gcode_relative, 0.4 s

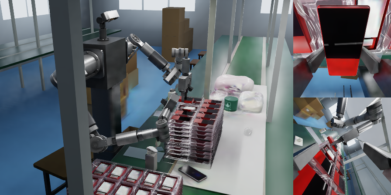R 430 -3 354, -9 99 5, 47 0 88, 80. L 446 237 285, -1 0 -100, -6 -100 0, 58. Camera 857 -1616 978, -32 88 -34, 94 34 0

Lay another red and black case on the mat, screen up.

T2 G91 G1 X-37.6 Y-26.4 Z24.4 A0.1 B-0.2 C-7.1 S18.0
